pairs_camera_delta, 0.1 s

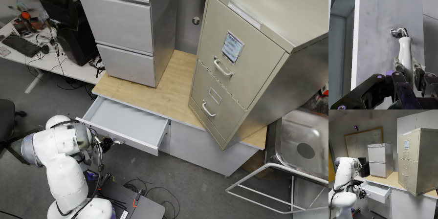R -335 211 1281, 71 -21 67, -18 87 47, 13. Camera 1102, -1 -54 -84

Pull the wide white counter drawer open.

position x=-3 y=+2 z=+1 rotation rx=-0.5 ry=-0.5 rz=-0.1 grip=+24
